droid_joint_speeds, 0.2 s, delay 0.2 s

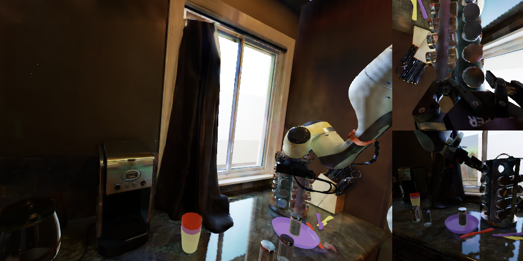R joints -47 -13 22 -142 -99 155 122, 506 -284 293, 45 -73 -51, 85 53 0, 69. Camera 38 563 501, 87 -49 -8, -48 -87 9

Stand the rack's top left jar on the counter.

[0.00, 0.00, 0.00, 0.00, -0.03, 0.00, 0.04, 0.67]
